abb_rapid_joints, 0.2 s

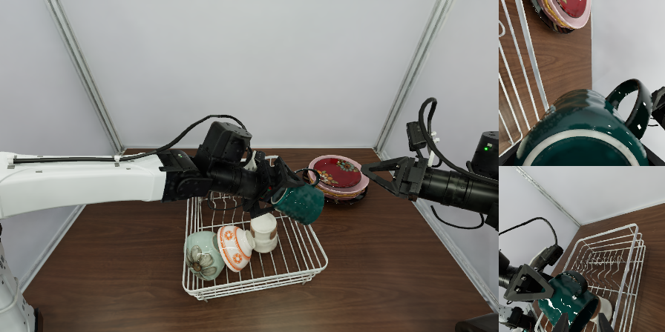R joints 11 47 39 -7 -40 35, 262 -240 282, 60 77 -21, 47 -55 -69, 22. L joints -56 106 83 -8 18 -71, 260 -78 217, 20 -85 -48, -3 -50 87, 84. Camera -87 5 582, 77 0 -63, 0 -100 0
T_ROB_R: MoveAbsJ [11.4,47.4,38.5,-6.8,-39.9,35.1], vmax, fine, tool0;
T_ROB_R: g_MoveTo 21.6;
T_ROB_L: MoveAbsJ [-56.2,105.7,83.1,-8.2,18.3,-71.1], vmax, fine, tool0;
T_ROB_L: g_MoveTo 84.3;

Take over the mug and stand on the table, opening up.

T_ROB_R: MoveAbsJ [11.9,44.3,38.4,-8.3,-48.1,26.1], vmax, fine, tool0;
T_ROB_R: g_MoveTo 23.0;
T_ROB_L: MoveAbsJ [-54.2,104.8,78.0,10.8,25.9,-77.7], vmax, fine, tool0;
T_ROB_L: g_MoveTo 43.3;
